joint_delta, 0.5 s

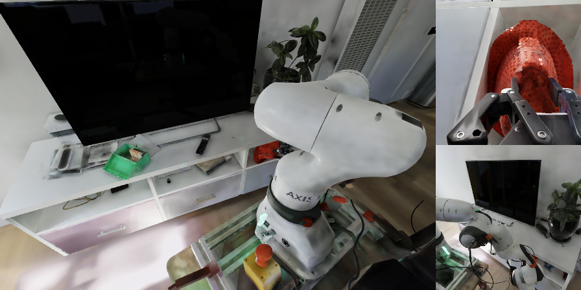R joints -68 97 -6 -62 81 97 -70, 362 -406 87, 84 47 -28, 25 13 96, 44. Camera -129 297 898, 62 -38 -68, -52 -85 0

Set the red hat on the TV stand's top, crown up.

R500500496504500499502460
